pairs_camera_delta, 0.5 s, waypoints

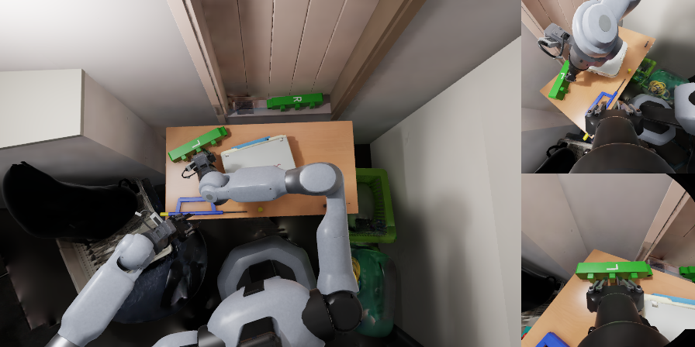R -239 -88 1352, -30 -46 84, 88 -46 6, 27. L -228 161 1216, 41 -18 90, 60 79 -12, 33. Camera 1363, 0 -14 -99

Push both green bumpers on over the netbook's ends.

R: position x=+3 y=+2 z=-21 rotation rx=-0.2 ry=+0.0 rz=+0.1 grip=+4 | L: position x=-1 y=-7 z=+2 rotation rx=+0.6 ry=-0.6 rz=-5.2 grip=+1
